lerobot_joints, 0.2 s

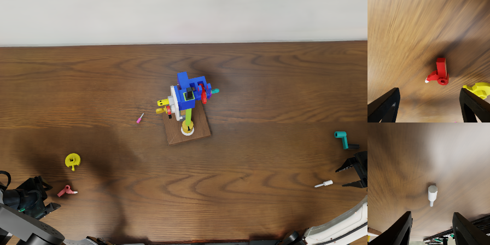R joints -51 125 90 -82 -12 21, 209 -461 54, -12 48 -87, -97 -24 0, 42. L joints 57 97 57 -60 17 -61, 169 429 62, 16 -29 -94, 86 51 -1, 60. Camera 50 42 932, 38 -1 -93, -3 -100 0
{"right_j1.pos": -51.4, "right_j2.pos": 124.9, "right_j3.pos": 89.7, "right_j4.pos": -82.0, "right_j5.pos": -12.4, "right_j6.pos": 21.3, "right_grip.pos": 47, "left_j1.pos": 57.4, "left_j2.pos": 97.1, "left_j3.pos": 57.2, "left_j4.pos": -59.9, "left_j5.pos": 17.1, "left_j6.pos": -60.9, "left_grip.pos": 67}

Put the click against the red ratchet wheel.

{"right_j1.pos": -51.4, "right_j2.pos": 124.9, "right_j3.pos": 89.7, "right_j4.pos": -82.0, "right_j5.pos": -12.4, "right_j6.pos": 21.3, "right_grip.pos": 47, "left_j1.pos": 64.6, "left_j2.pos": 102.4, "left_j3.pos": 59.3, "left_j4.pos": -60.0, "left_j5.pos": 26.2, "left_j6.pos": -63.5, "left_grip.pos": 68}
